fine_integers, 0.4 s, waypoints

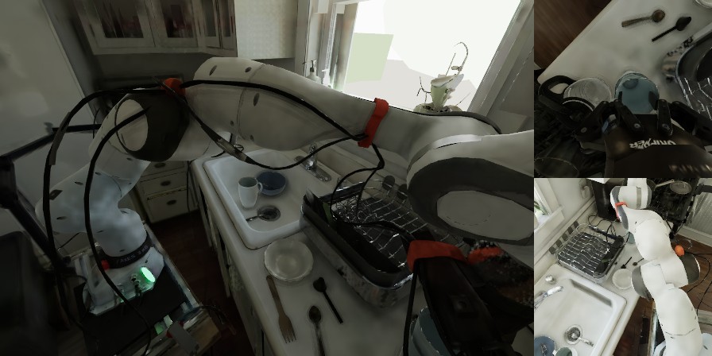R 307 -692 154, 1 -2 -100, 79 61 0, 56. Camera -3 -599 553, 58 60 -54, 72 -70 0
30724,-69207,15371,13742,28084,-152,5615

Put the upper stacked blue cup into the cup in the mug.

30083,-68066,23414,13416,27431,-695,8404
